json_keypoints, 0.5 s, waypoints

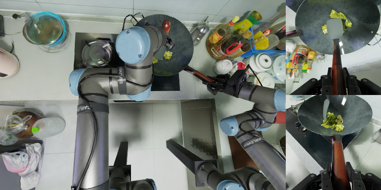R 596 -211 219, 48 46 -74, 69 -73 -1, 37. L 748 78 384, 58 -44 -69, 62 78 2, 28. Camera 421 221 848, 14 -10 -98, -2 -99 10
{"right": {"points": [537.9, -266.6, 308.3, 576.3, -190.2, 219.4, 615.5, -231.6, 219.1]}, "left": {"points": [678.5, 130.7, 466.5, 762.7, 97.0, 384.3, 732.5, 59.1, 383.2]}}

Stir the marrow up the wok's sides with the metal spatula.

{"right": {"points": [537.8, -266.5, 308.2, 588.9, -203.5, 219.2, 602.8, -218.1, 219.1]}, "left": {"points": [573.4, 222.6, 398.6, 661.4, 162.1, 342.8, 648.3, 147.0, 342.2]}}
